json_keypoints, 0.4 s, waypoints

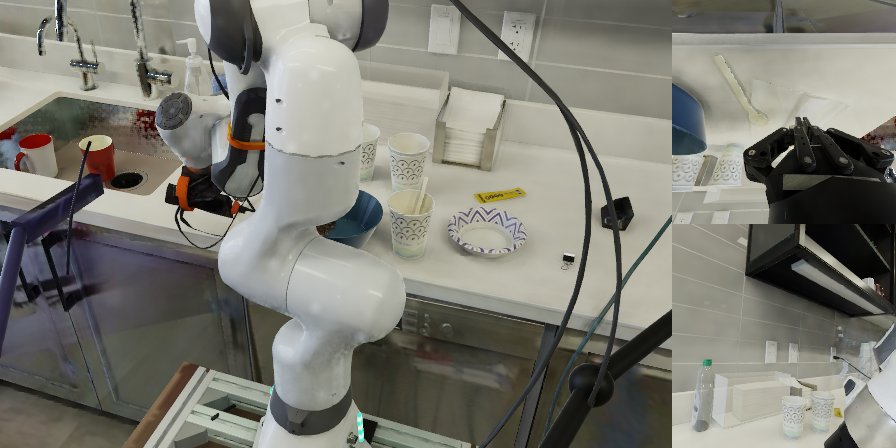R 424 328 42, 56 1 -83, 0 100 2, 9. Camera -589 -246 790, 76 27 -58, 33 -94 -1
{"arm": {"points": [355.9, 326.4, 140.9, 423.5, 313.8, 41.6, 423.6, 342.4, 42.2]}}

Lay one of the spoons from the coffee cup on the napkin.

{"arm": {"points": [353.0, 335.0, 124.2, 421.0, 328.2, 25.0, 421.4, 348.4, 26.0]}}
